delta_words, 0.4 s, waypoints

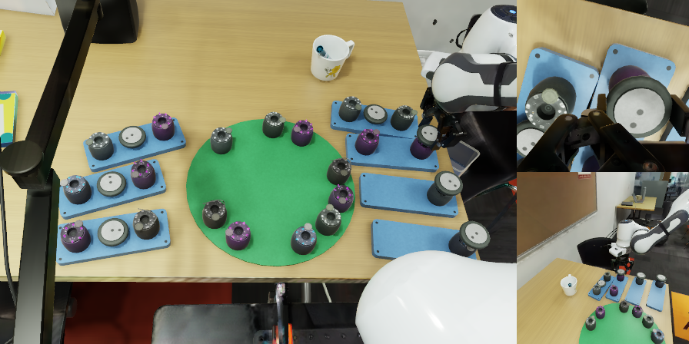R 468 801 630, 0 100 0, 23 0 -97, 61. Camera 877, 7 84 54, 100 -9 0

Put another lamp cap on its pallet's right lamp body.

R up 1 near 1 tipaway 0 open 21
